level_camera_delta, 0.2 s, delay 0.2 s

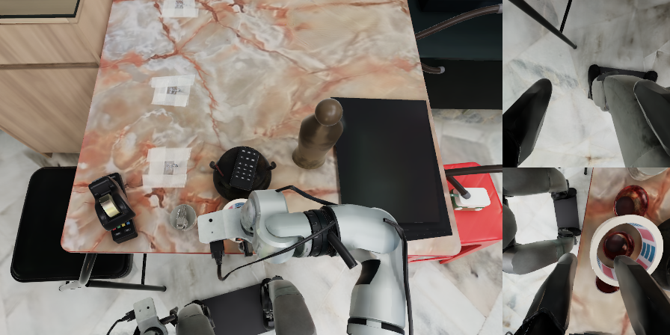R -10 625 106, -17 99 -4, -18 1 98, 30. L -252 992 -57, -18 93 33, 93 5 37, 75. Camera 1080, 0 93 36, 100 0 0

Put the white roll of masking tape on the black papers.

R503515502500500500499
